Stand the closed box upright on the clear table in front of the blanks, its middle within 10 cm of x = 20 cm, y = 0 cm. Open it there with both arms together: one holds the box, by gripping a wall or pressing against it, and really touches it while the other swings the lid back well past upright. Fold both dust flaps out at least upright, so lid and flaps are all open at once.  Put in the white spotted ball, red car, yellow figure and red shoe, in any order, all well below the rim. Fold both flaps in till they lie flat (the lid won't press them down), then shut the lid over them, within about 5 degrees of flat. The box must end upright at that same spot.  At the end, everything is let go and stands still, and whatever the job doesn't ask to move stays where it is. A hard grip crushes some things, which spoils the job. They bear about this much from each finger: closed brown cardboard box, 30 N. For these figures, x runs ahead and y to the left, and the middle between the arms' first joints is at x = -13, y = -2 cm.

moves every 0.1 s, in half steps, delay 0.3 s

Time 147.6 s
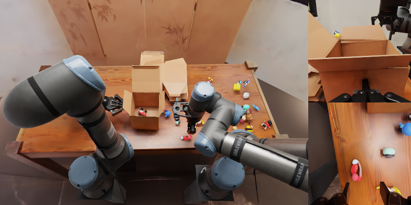C558 R543722345499600501508499600053 L469720374596527497498496400000

R503502499
hold
hold
hold
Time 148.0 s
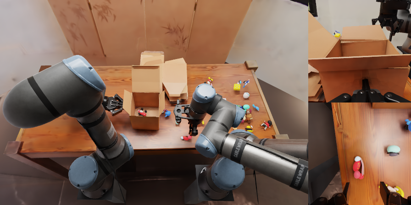C558 R545723344500600500506500600053 L469720374596527497498496400000

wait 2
R497512496
R496524495
R495532493
R493540492
R494544490
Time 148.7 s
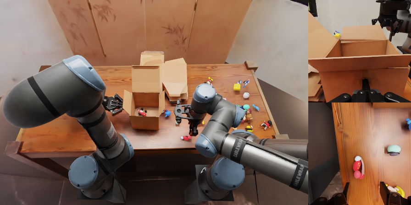C558 R545724344500600500506500600053 L469720374596527497498496400000

R494544490
R494546490
R492546489
R492546489
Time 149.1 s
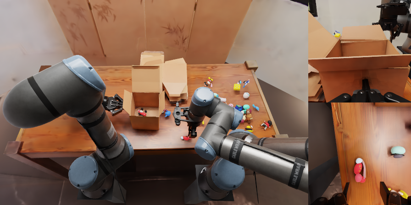C558 R545728343500600500506500600053 L469720374596527497498496400000

R493546492
R496546495
R497546496
R499548497
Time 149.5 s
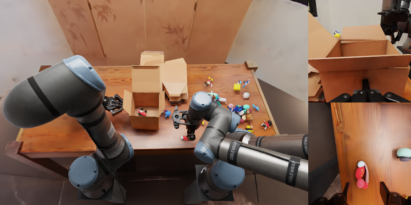C558 R544734342500600500506500600053 L469720374596527497498496400000

R500548500
R500548500
R500542500
R500536500
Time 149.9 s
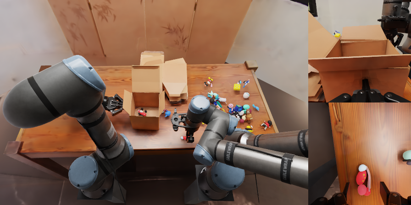C558 R543740342500600500506500600053 L469720374596527497498496400000

R500526500500500500460
R500518500500500500460
R500510500500500500460
R500506500
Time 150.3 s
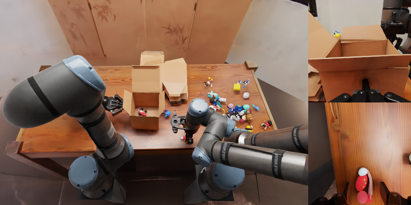C558 R543745341500600500506500600053 L469720374596527497498496400000

R500502500500500500461
R500502500500500500475
R501500498500500500477
R501500498500498500477
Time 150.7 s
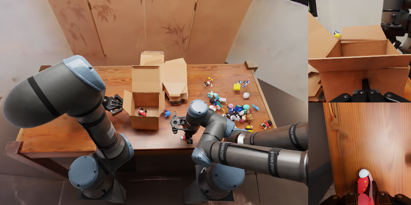C558 R543746342500600500506500600025 L469720374596527497498496400000

R501488498501498498477
R501476498
R501466498
R497464501
R499460502
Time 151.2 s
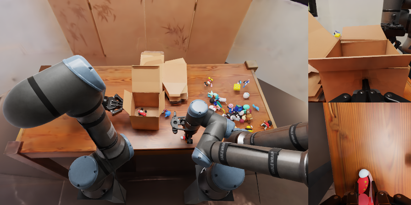C558 R543746341500600500505500600024 L469720374596527497498496400000

R499458502
R499454502
R499460502
R499458502
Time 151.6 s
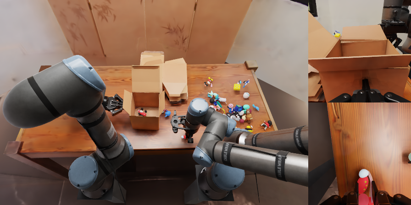C558 R544742341501600500505500600024 L469720374596527497498496400000

R499458502
R499454502
R499460502
R499458502
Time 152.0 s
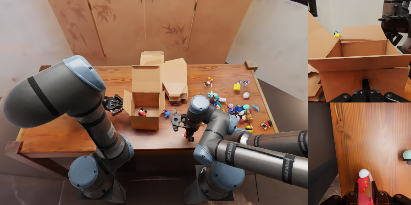C558 R543738341501600500505500600024 L469720374596527497498496400000

R499456502
R500454500
R500460500
R500470500
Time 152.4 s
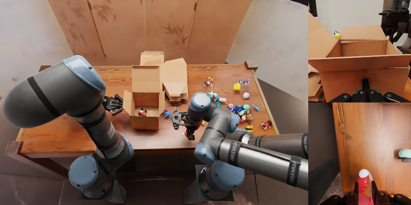C558 R543733341501600500505500600024 L469720374596527497498496400000

R500480500
R497488501
R497494501
R497496501
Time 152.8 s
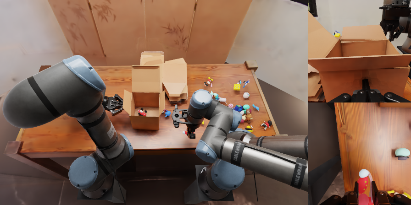C558 R544728341501600500505500600024 L469720374596527497498496400000

hold
hold
hold
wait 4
R497494501499498502490
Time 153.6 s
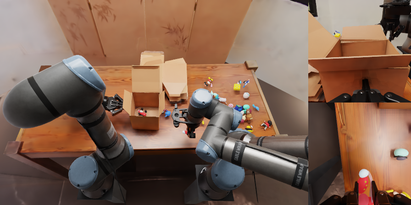C558 R543727341501600500505500600024 L469720374596527497498496400000

R483478503496492503490
R465452507493484505490
R440420512487472509490
R418390519482462513490
R400362525480452517490
R384340533479444523490
R375324539479438528490
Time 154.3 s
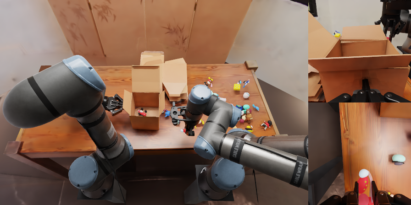C558 R539722342499600497499503600024 L469720374596527497498496400000

R372316545479434532490
R374314550481434533490
R379320553485436535490
R391332552486442536490
